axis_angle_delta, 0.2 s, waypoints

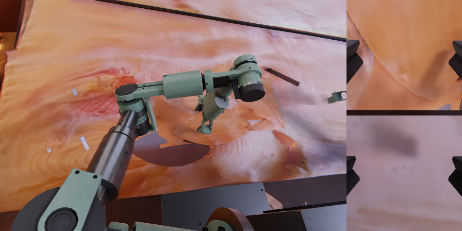R 400 -464 34, 24 -1 -97, -2 -100 1, 75. L 371 113 7, 0 19 -98, -100 8 1, 75. Camera 38 296 755, 43 -11 -89, -11 -99 6

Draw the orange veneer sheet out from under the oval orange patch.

right position: 0.0 0.0 0.0
left position: 0.1 0.0 1.4; rotation: -0.42 -0.84 0.33 0.5; gripper: 6.4
